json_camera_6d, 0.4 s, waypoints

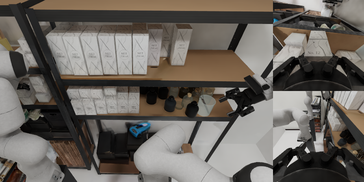R 424 79 740, -77 48 42, 1 -66 76, 85. L -837 -11 1128, -6 29 95, -99 6 -8, 75. Camera 869, 0 -75 -66
{"right": {"position": [0.424, 0.079, 0.740], "rotation": [-0.639, -0.583, -0.502, 0.005, -0.655, 0.756], "gripper": 0.085}, "left": {"position": [-0.837, -0.011, 1.128], "rotation": [0.080, 0.954, -0.290, -0.995, 0.058, -0.082], "gripper": 0.075}}

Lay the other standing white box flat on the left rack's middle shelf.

{"right": {"position": [0.424, 0.080, 0.741], "rotation": [-0.641, -0.580, -0.503, 0.004, -0.658, 0.753], "gripper": 0.085}, "left": {"position": [-0.829, -0.013, 1.129], "rotation": [0.072, 0.956, -0.284, -0.996, 0.055, -0.066], "gripper": 0.055}}
